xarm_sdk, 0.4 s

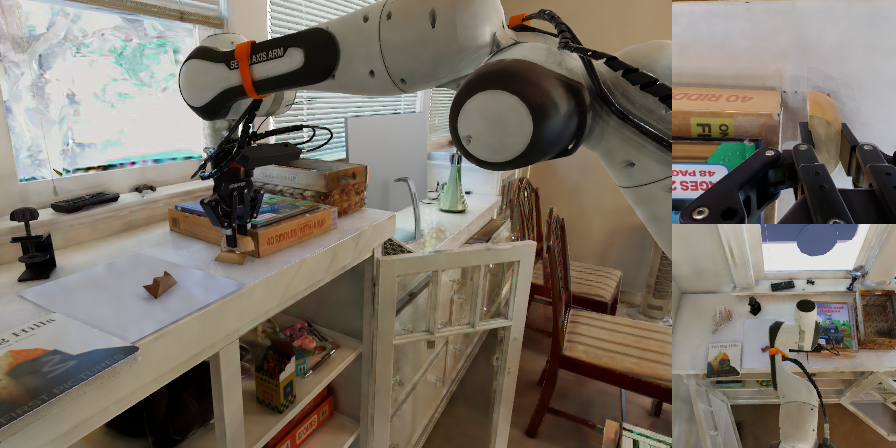R 732 28 44, -2 0 -100, 1 100 0, 23. Camera 146 558 303, 54 -79 -29, -82 -57 0
arm.set_servo_cartesian([732.0, 28.3, 44.3, 179.9, -0.9, 179.7])
arm.set_gripper_position(226)

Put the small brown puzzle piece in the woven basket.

arm.set_servo_cartesian([741.3, -7.1, 116.2, 184.2, 1.2, 189.5])
arm.set_gripper_position(2)
